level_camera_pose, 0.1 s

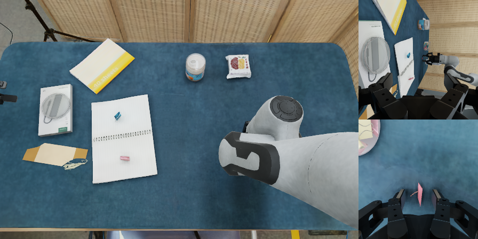R 225 805 217, 0 100 0, 13 0 -99, 44. L -525 667 357, 97 26 0, 26 -97 0, 85. Camera 824, -1 93 37, 100 1 0
R556701304500600500513500401044 L369667339597526500526403500085

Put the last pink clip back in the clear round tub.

R556701304500600500513500401040
